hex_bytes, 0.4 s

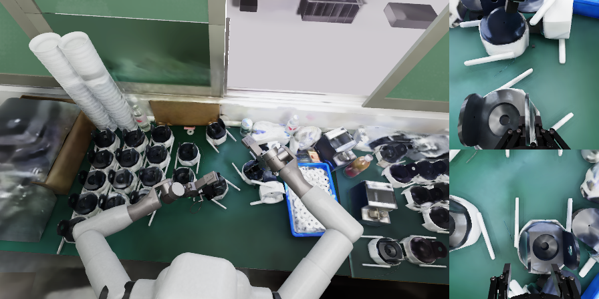R 163 1011 445, -18 95 26, 82 0 58, 56. L -13 1065 350, 69 69 24, 33 0 -94, 12. Camera 1172, 2 88 48, 100 -2 0

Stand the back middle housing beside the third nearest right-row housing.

7F47ED81F8097FA80234C863811860A348035E7FFF
